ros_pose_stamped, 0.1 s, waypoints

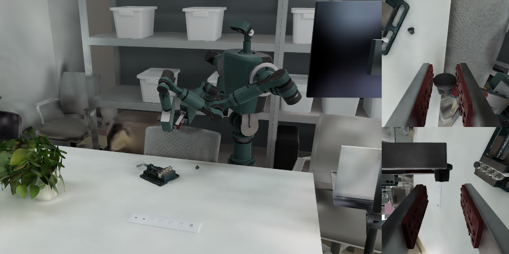R 416 109 253, 67 52 -53, -26 -51 -82, 26. L 455 114 251, -26 -50 -83, -37 -74 56, 17. Camera 939 1742 870, -32 -88 -34, -94 34 0
right_pose: {position: {x: 0.4155, y: 0.1090, z: 0.2531}, orientation: {x: -0.826, y: 0.286, z: -0.265, w: 0.407}}
right_gripper: {position: 0.0259}
left_pose: {position: {x: 0.4548, y: 0.1138, z: 0.2506}, orientation: {x: 0.930, y: -0.221, z: -0.071, w: 0.284}}
left_gripper: {position: 0.0174}

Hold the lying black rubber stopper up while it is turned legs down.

right_pose: {position: {x: 0.4155, y: 0.1090, z: 0.2532}, orientation: {x: -0.828, y: 0.280, z: -0.267, w: 0.406}}
right_gripper: {position: 0.0264}
left_pose: {position: {x: 0.4542, y: 0.1133, z: 0.2501}, orientation: {x: 0.930, y: -0.221, z: -0.070, w: 0.284}}
left_gripper: {position: 0.0109}
